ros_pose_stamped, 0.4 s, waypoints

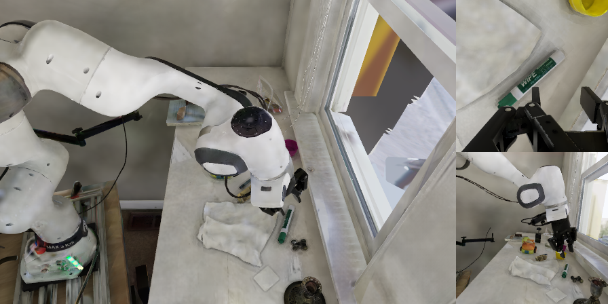R 597 -213 83, 37 3 -93, 91 21 36, 49. Camera 300 -603 742, 22 67 -71, 95 -32 0
pose: {position: {x: 0.5966, y: -0.2131, z: 0.0832}, orientation: {x: 0.617, y: 0.765, z: 0.129, w: 0.136}}
gripper: {position: 0.0490}

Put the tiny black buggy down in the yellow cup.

pose: {position: {x: 0.6012, y: -0.2799, z: 0.0759}, orientation: {x: 0.216, y: 0.976, z: 0.009, w: 0.023}}
gripper: {position: 0.0493}
